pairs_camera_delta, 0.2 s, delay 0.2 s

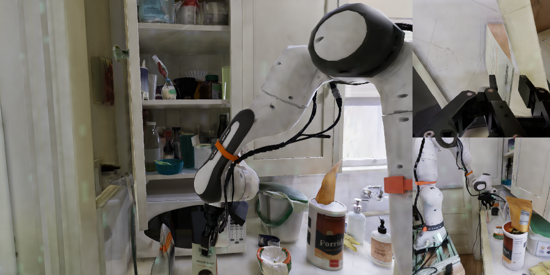R 1 370 704, -19 97 15, -29 9 -95, 32. Camera 576, -1 -100 -8

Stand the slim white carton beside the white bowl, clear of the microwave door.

position x=-9 y=+13 z=+3 rotation rx=+0.0 ry=+0.6 rz=+0.6 grip=-1
